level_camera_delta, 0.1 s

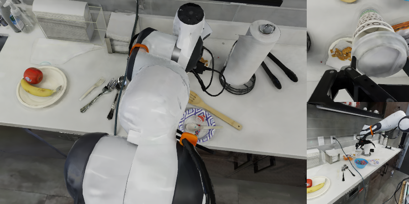R 117 738 572, 6 95 32, -98 0 21, 76. Camera 915, 0 89 45, 100 0 0

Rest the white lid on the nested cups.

R502514505502500499460
